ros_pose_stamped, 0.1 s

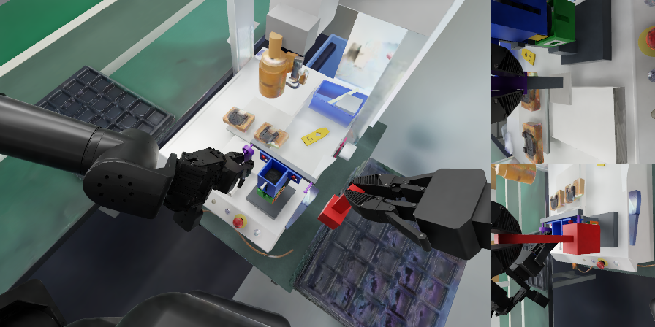R 324 -135 355, 27 63 -73, -92 39 -1, 10. L 427 67 150, 63 -26 -73, 38 92 0, 16. Camera 160 -9 711, 42 12 -90, 26 -96 0
right_pose: {position: {x: 0.3237, y: -0.1350, z: 0.3545}, orientation: {x: -0.516, y: 0.774, z: 0.200, w: 0.308}}
right_gripper: {position: 0.0102}
left_pose: {position: {x: 0.4271, y: 0.0669, z: 0.1497}, orientation: {x: 0.181, y: 0.913, z: -0.072, w: 0.360}}
left_gripper: {position: 0.0155}

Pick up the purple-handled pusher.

right_pose: {position: {x: 0.3238, y: -0.1349, z: 0.3548}, orientation: {x: -0.515, y: 0.774, z: 0.200, w: 0.309}}
right_gripper: {position: 0.0000}
left_pose: {position: {x: 0.4219, y: 0.0702, z: 0.1506}, orientation: {x: 0.179, y: 0.912, z: -0.071, w: 0.361}}
left_gripper: {position: 0.0040}
